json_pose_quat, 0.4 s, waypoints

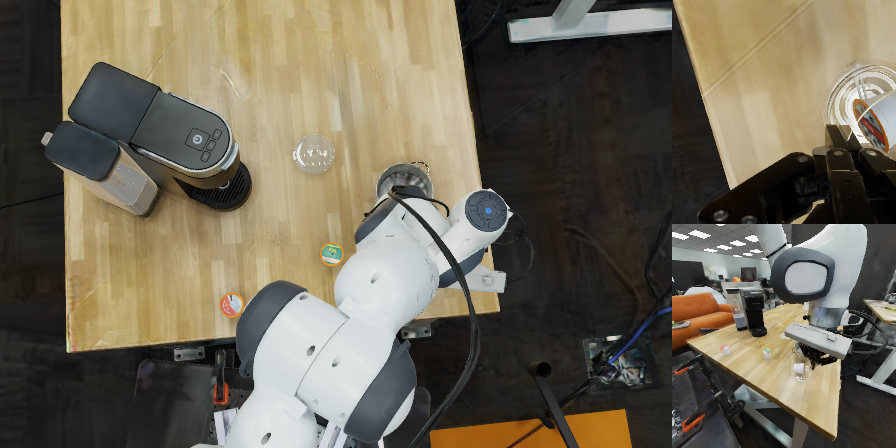R 459 -300 83, 0 1 -100, 0 100 1, 4. Camera 192 -96 1471, 21 2 -98, 10 -100 0
{"arm": {"position": [0.459, -0.300, 0.083], "rotation": [0.001, -0.002, 1.000, 0.004], "gripper": 0.004}}

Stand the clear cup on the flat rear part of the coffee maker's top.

{"arm": {"position": [0.464, -0.281, 0.217], "rotation": [-0.003, -0.002, 1.000, 0.001], "gripper": 0.000}}
